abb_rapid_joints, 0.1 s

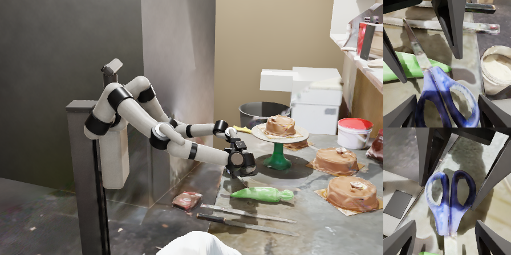R joints -56 24 -43 -43 20 -22 -94, 573 -113 98, -27 72 -64, 94 35 0, 56. L joints -22 12 -20 -94 -9 22 -81, 560 -66 88, -9 -85 -52, -99 11 0, 58. Torso joints 641. Base. Camera 471 -1686 871, -5 94 -34, 100 6 0
T_ROB_R: MoveAbsJ [-55.6,24.4,-42.8,-43.1,20.3,-22.5,-93.9], vmax, fine, tool0;
T_ROB_R: g_MoveTo 56.1;
T_ROB_L: MoveAbsJ [-22.4,11.6,-20.4,-94.2,-9.0,22.0,-81.4], vmax, fine, tool0;
T_ROB_L: g_MoveTo 58.3;
Set_torso [640.5];
Set_base [0.0,0.0,0.0];

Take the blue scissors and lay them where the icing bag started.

T_ROB_R: MoveAbsJ [-55.0,24.2,-42.8,-43.0,20.0,-22.5,-93.6], vmax, fine, tool0;
T_ROB_R: g_MoveTo 55.6;
T_ROB_L: g_MoveTo 42.9;
